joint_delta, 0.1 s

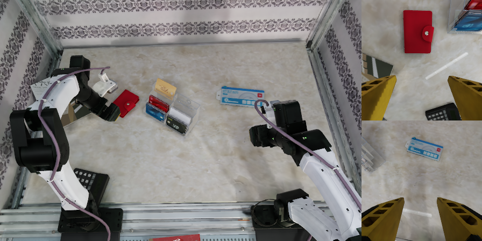R joints 13 51 39 -44 0 2, 236 -256 146, 56 11 -82, 18 -98 -1, 59. L joints 2 104 77 -54 11 35, 367 287 96, 16 -17 -97, -56 -82 5, 93. Camera -159 -12 942, 49 2 -87, -1 -100 -4

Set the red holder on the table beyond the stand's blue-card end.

R500500500500500500501 L507473495515504512501
